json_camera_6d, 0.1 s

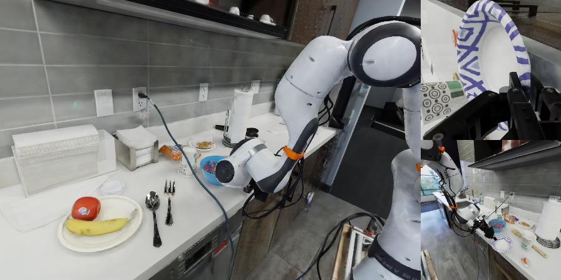R 203 165 929, 48 21 85, -36 93 -2, 13. Camera 535, 11 -91 -40
{"arm": {"position": [0.203, 0.165, 0.929], "rotation": [0.798, 0.299, -0.524, -0.362, 0.932, -0.020], "gripper": 0.013}}

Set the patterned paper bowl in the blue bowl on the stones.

{"arm": {"position": [0.204, 0.159, 0.927], "rotation": [0.799, 0.319, -0.509, -0.370, 0.929, 0.002], "gripper": 0.012}}
